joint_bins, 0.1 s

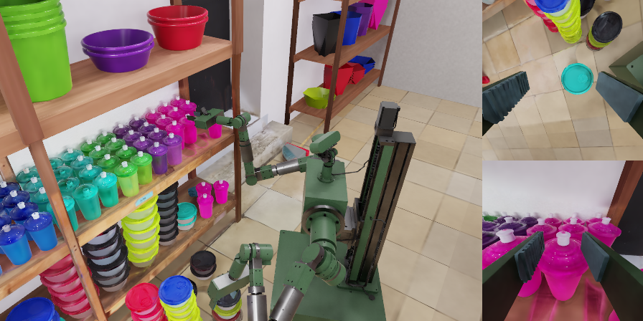R joints 163 -100 -83 -97 -32 85 -3, 762 -387 657, 91 -39 -14, -39 -92 0, 47. L joints -134 -32 109 -147 -84 119 -25, 416 469 385, 28 -2 -96, -66 -73 -18, 86. Torso joints 223. Base. Head -33 28. Camera 210 1239 1535, 15 -81 -56, -98 -18 0

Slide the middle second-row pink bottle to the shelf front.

128 129 129 132 129 125 129 140 128 128 128 128 128 128 128 255 128 128 128 128 128 128
